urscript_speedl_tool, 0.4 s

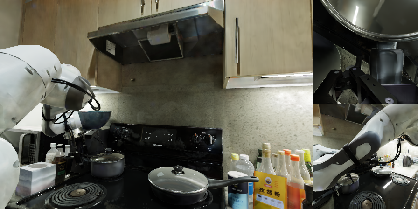R -404 290 895, 28 95 16, 16 12 -98, 68. Camera 351, 0 -7 100, 100 -2 0

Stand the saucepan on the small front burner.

speedl(in_tool([0.004, 0.021, -0.005, -0.02, 0.06, -0.15]), a=5)
rq_move(98)
